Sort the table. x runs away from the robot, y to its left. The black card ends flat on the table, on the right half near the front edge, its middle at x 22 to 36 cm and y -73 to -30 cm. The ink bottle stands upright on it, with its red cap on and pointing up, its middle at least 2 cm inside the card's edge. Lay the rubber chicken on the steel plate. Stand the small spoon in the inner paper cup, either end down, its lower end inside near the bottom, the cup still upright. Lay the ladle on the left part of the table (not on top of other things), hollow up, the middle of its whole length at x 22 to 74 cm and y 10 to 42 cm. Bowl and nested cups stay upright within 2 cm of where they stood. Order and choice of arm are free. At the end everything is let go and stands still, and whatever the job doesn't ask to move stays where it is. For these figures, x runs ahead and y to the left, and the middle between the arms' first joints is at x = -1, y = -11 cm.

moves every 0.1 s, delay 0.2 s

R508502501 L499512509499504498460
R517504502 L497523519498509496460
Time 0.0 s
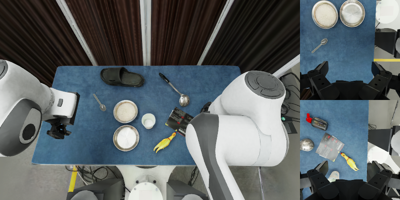C568 R554650281498600495496495400085e552561166 L433646288500600499495499400085e427561170

R524505503 L496534526497512495460
R530507504501499499500 L497543530495514494464
R533509505 L498548533494514493479
R532511505 L500547534494514493490
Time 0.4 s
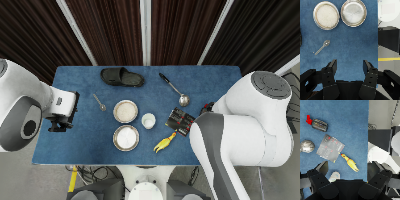C568 R557650281497600496495495400085e552561166 L431649292502600500487501401046e426559175

R531513505 L501545536494514493500
R531514505500498498500 L501543537494515493500
R531514505 L501541536494515493500
R532513505 L501542537494514492500
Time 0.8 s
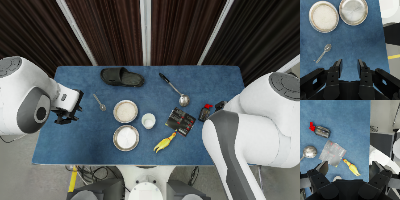C568 R565651282497600497495497400085e552560167 L430662300506600496473498404031e425555191

R532513504 L500543537495514492500
R532513504 L500543537495514493500
R532512505500498498500 L499544537495514493500
R533512506 L499544538495514493500
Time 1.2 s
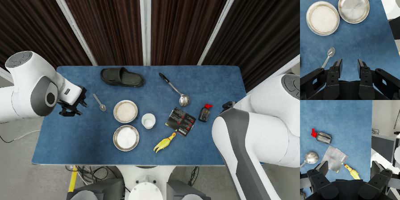C568 R573653282497600498495498400085e552559169 L429673309511599491459496409031e425554209

R532511506 L499544538496514493500
R533511506 L498545538496514493500
R533510506 L498545538496514493500
R533510507499498498500 L498544537496514493500
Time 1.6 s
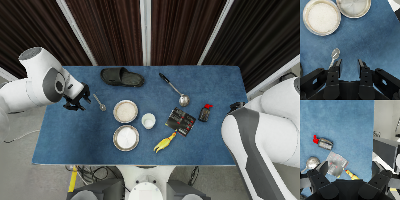C568 R581655283498600500496499400085e553558172 L428684318515598485446496416031e427557227

R534510507 L497545537495514493500
R534510507 L496544536495514492500
R532510506499499498500 L496542533495513492500
R526509505 L499533526495509493500
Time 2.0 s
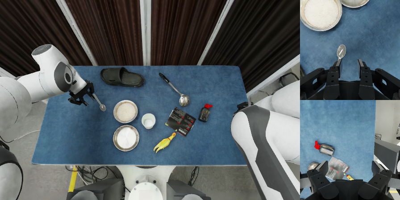C568 R588656284498600500496500400085e553557175 L427695327517597481434496425031e428563243

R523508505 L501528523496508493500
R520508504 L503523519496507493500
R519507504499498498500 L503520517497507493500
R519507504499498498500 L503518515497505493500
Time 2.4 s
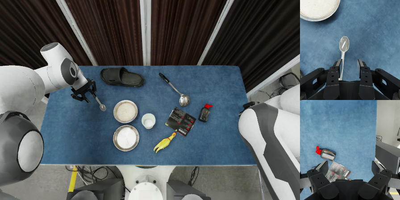C568 R594658285498600501495501400085e554556178 L425704334517595476427496432031e428571255

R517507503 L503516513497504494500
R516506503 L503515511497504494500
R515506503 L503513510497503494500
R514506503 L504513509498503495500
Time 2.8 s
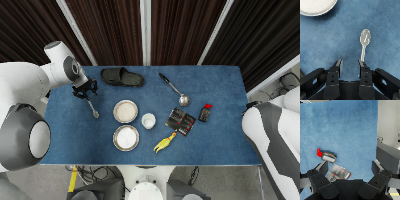C568 R597658285498600501496501400085e555556180 L425708338518595473423497437031e428575260

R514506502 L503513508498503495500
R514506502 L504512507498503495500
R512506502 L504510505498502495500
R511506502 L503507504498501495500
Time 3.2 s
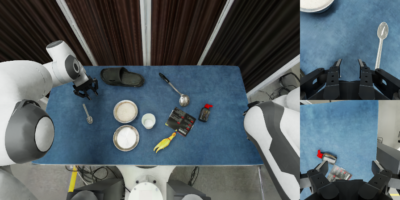C568 R599659286498600501496501400085e555556181 L425711340518594472421497439031e428578263

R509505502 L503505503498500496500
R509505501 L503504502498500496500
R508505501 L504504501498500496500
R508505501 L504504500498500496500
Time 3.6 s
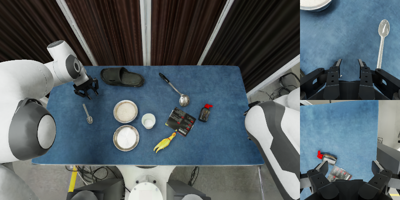C568 R600659286498600501496501400085e555555182 L425712341519594472420498440031e427580265

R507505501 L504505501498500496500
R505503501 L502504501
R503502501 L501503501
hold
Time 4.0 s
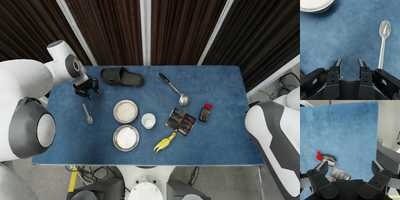C568 R601660286500600500497500400085e556555183 L426712341521593470420499440031e427581265

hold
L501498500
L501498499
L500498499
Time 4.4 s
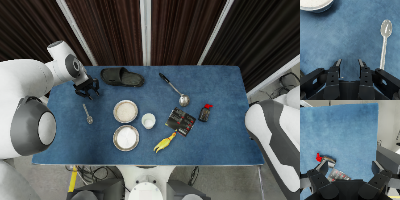C568 R602661286500600499497499400085e556555184 L426713341522593469420500441031e426582266

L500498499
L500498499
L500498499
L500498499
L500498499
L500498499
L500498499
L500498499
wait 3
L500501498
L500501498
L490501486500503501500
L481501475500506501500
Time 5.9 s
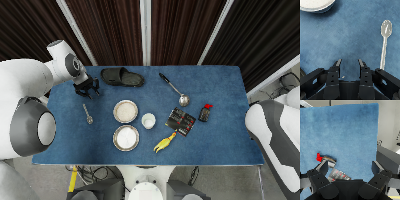C568 R602660286500600500497500400085e556555184 L426713342522593470420500441031e426581266

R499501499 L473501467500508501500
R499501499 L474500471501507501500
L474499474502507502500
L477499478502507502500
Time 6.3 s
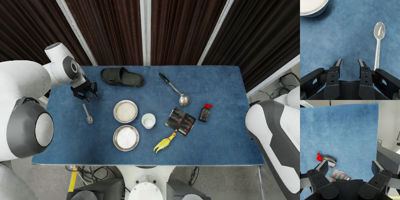C568 R602660286500600500497500400085e556555184 L423713336523592468418500443031e425580265

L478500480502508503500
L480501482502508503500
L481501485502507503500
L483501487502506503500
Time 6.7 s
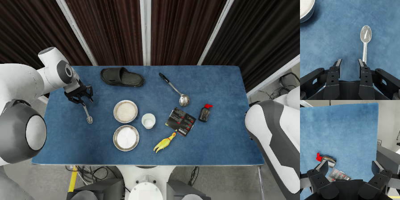C568 R602660286500600500497500400085e556555184 L418713330522592467415501447031e424577262

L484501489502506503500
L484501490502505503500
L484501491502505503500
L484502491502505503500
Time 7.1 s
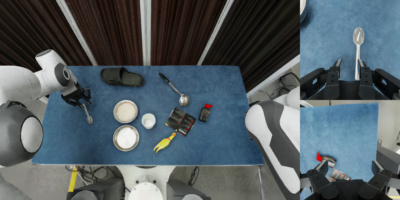C568 R602660286500600500497500400085e556555184 L416712327521592466414501449031e423576260

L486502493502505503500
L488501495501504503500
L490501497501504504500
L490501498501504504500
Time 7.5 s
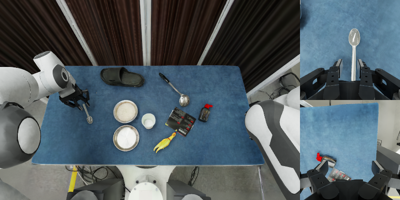C568 R602660286500600500497500400085e556555184 L414713325521592466413502451031e423575260

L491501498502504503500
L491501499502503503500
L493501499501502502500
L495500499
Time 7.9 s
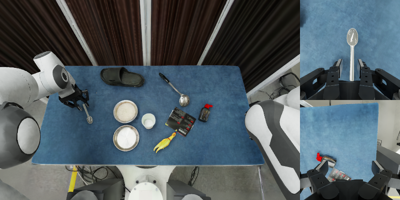C568 R602660286500600500497500400085e556555184 L413713325519592466412501452031e423575259

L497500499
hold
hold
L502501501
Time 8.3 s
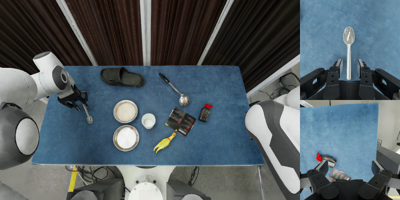C568 R602660286500600500497500400085e556555184 L411713324517593466412499453031e423574259

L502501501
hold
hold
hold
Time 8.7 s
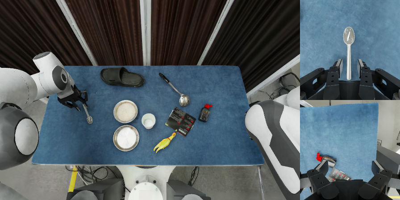C568 R602660286500600500497500400085e556555184 L412713324517593467412500453031e422574259

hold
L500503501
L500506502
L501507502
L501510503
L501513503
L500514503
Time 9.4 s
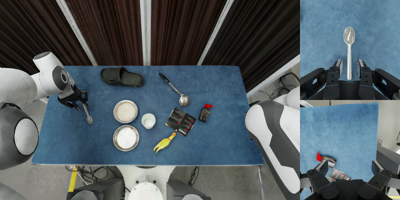C568 R602660286500600500497500400085e556555184 L412713324517593467412500453031e422574259

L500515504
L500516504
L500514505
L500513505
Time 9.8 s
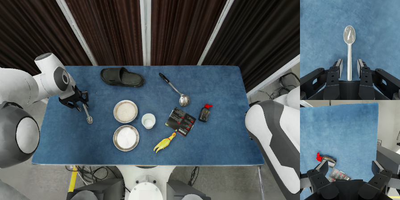C568 R602660286500600500497500400085e556555184 L412715324517593467411500454031e422575260

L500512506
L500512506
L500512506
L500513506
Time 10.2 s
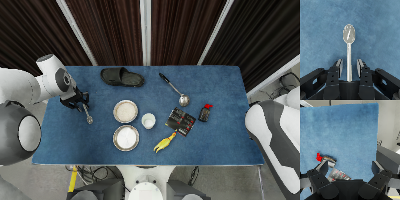C568 R602660286500600500497500400085e556555184 L412717324517593467411499454031e422576261

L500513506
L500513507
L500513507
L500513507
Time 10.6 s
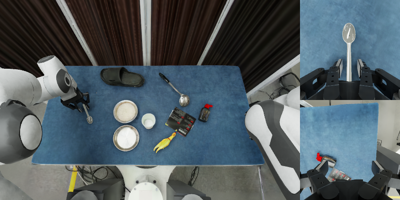C568 R602660286500600500497500400085e556555184 L412719324516593467411499454031e422577262

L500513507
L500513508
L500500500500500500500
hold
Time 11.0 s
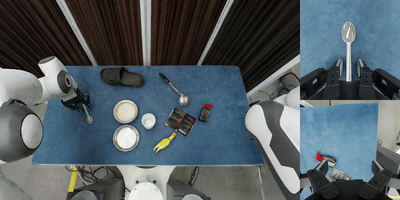C568 R602660286500600500497500400085e556555184 L412720324516593467411499454031e422577262

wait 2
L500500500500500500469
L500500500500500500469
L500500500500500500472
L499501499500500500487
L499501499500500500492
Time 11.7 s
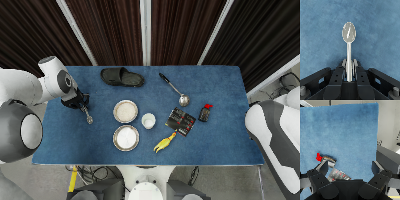C568 R602660286500600500497500400085e556555184 L412720324516593467411499454011e422577262

L499501499500500500492
L500501499500500500492
hold
hold
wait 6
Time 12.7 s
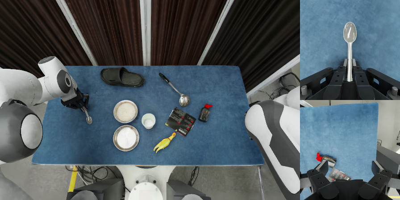C568 R602660286500600500497500400085e556555184 L412720324516593467411499454008e422577262

L507479499503499502492
L513456498506498504492
L525436496511496509492
L535421494516494512492
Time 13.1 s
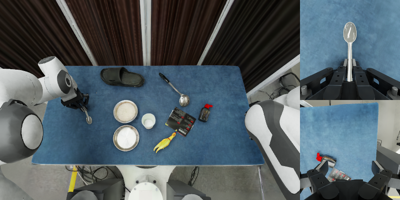C568 R602660286500600500497500400085e556555184 L412719324516593468411499454008e423576260

L529436492513495511492
L532436488514495512492
L530438487516495513492
L534436489518494516492
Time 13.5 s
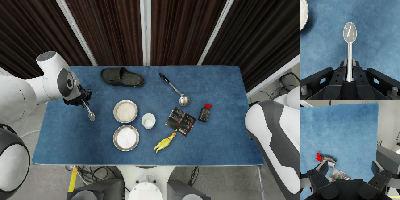C568 R602660286500600500497500400085e556555184 L421702324509598480413498451008e427565245

L541431489521493516492
L551435487522493517492
L558441486523493517492
L556457486521493515492
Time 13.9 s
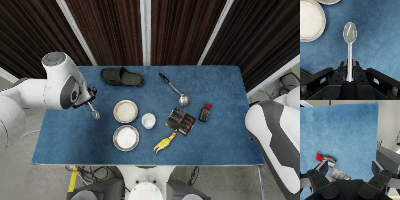C568 R602660286500600500497500400085e556555184 L431686322495600497416494446008e429556226

L552471488519494513492
L545481491517494512492
L530488496513495509492
L530491498512495508492
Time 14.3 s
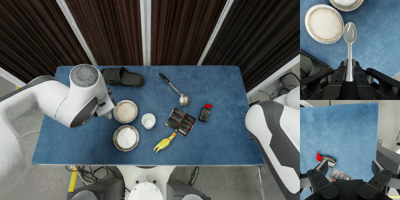C568 R602660286500600500497500400085e556555184 L449674317480597516420494441008e430553210

L532491499513495509492
L538490499515494510492
L533491499512495509492
L535491499512495509492
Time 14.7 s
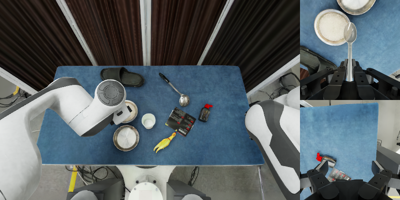C568 R602660286500600500497500400085e556555184 L459673314473593526422494438008e432553207

L536491501512495510492
L541491503514494511492
L536491506512494509492
L541491507512494509492
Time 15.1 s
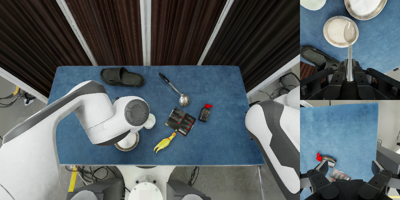C568 R602660286500600500497500400085e556555184 L470672310465587535424496436008e435553206

L542491509513494509492
L542491510513494509492
L542492510513495508492
L532493512510496506492
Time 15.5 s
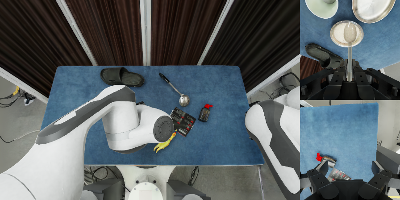C568 R602660286500600500497500400085e556555184 L480672307457580542426496433008e438554209

L526495513509496505492
L521496514508496504492
L520496513508495504492
L521496512508496504492
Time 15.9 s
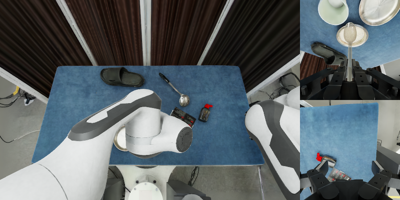C568 R602660286500600500497500400085e556555184 L488672305452575546427496432008e442555215

L521495512508496503492
L520495512508497503492
L518495512508497502492
L518494512508497502492
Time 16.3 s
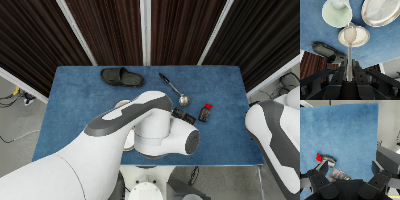C568 R602660286500600500497500400085e556555184 L492673305449572548428496430008e444556219

L516494512508497502492
L514493512507497502492
L512492512506497501492
L510491513506497501492
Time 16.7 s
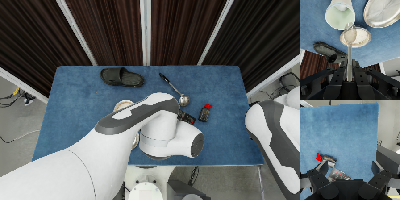C568 R602660286500600500497500400085e556555184 L494674305448570549429496430008e446557222

L509490513506497500492
L509490513506497500492
L509490513506497500492
L508492511505498500492
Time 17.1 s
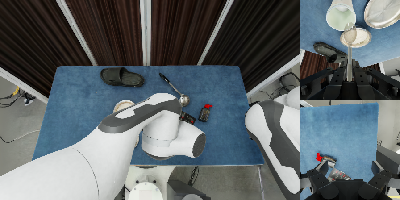C568 R602660286500600500497500400085e556555184 L495674305447569549429496430008e447558223

L506496508503499500492
L502500505
L499501502
L497501501
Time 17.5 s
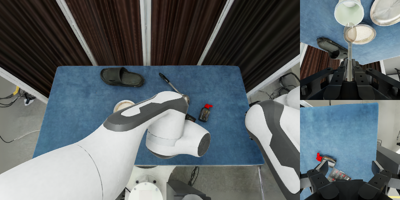C568 R602660286500600500497500400085e556555184 L497672308447567552430500428008e448558224

L497500500
L498499499
L499499499
L499499498
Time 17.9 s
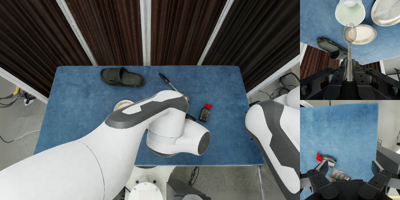C568 R602660286500600500497500400085e556555184 L497673308446567551431500428008e448559226

L499499499
L498499499
L498499499
L498499499
L498499499
L498499499
L498499499
L498499499
L499498499
L499498500
hold
L502514499
